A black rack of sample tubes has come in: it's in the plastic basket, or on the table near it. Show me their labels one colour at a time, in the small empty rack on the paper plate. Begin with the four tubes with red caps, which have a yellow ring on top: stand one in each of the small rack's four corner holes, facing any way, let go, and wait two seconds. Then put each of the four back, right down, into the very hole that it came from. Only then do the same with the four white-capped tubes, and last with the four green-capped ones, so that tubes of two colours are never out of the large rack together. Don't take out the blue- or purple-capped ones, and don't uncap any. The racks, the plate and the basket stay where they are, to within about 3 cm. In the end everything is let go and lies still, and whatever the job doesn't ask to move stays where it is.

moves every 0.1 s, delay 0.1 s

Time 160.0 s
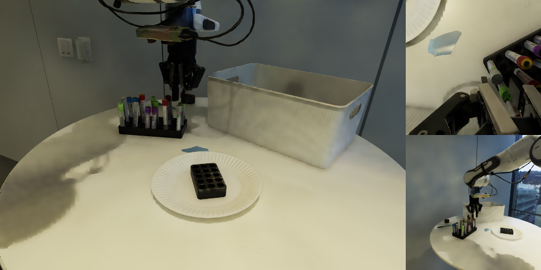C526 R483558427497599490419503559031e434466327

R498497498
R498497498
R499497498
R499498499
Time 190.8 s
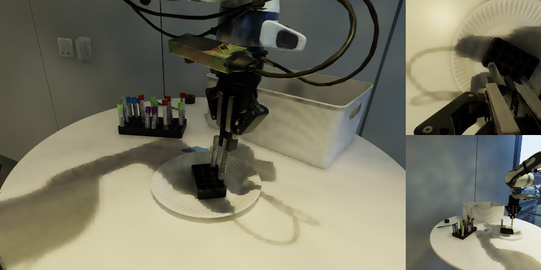C526 R509556360493600498441497581017e422460289

hold
R501503500
R501506500
R501508500
R502510500
R502511500
R503510500
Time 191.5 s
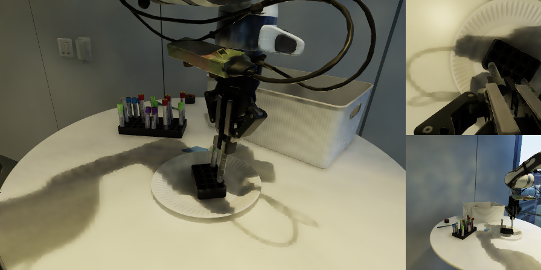C526 R508558360493600498441497581017e422460289

R503508501
R504505501
R504504501
R504503501
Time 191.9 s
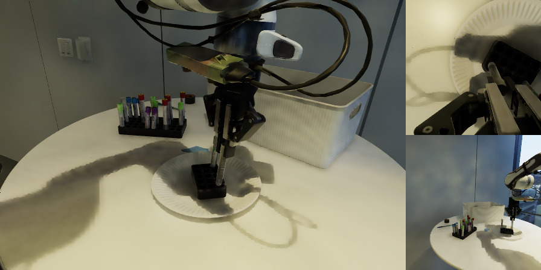C526 R508559360493600498441497581017e422460289

R504503501
R504503501
R504502501
R503501501
R502502501
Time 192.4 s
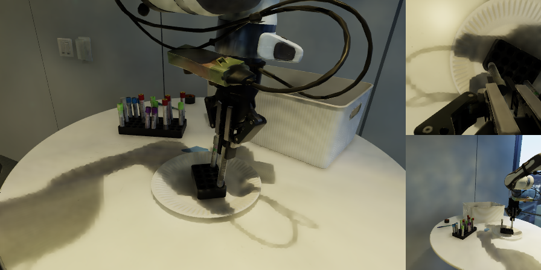C526 R508560360493600498442497581017e422460290

R502504501
R501504501
R501506501
R500508501
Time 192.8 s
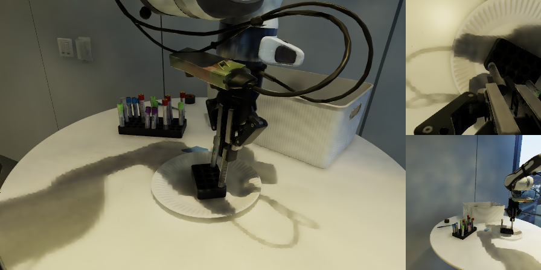C526 R509561360493600498442498581017e423460291

R499508501
R498507500
R498506500
R498504500
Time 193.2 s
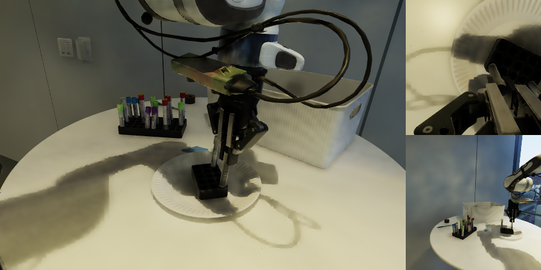C526 R509563360493600497442498581017e424460292

R497503500
R497501500
R497501500
R497501500
R497501500
R497500500
R497500500
R497500500
R497500500
R497500500
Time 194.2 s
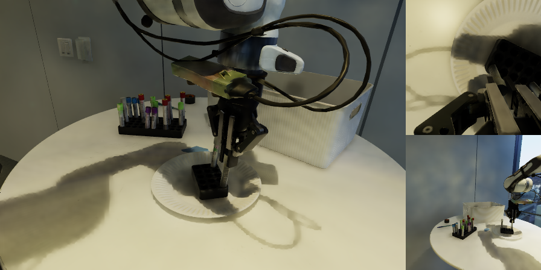C526 R509564360493600497442498581017e424460292

R497500500
R497500501
R497500501
R498500501
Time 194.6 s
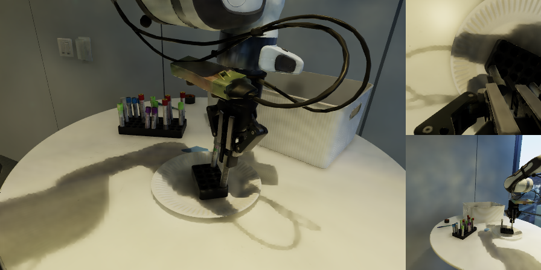C526 R509564360493600498442498581017e424460291

hold
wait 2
R499500501500500501514
R499500501500500501514
R499500501500500501514
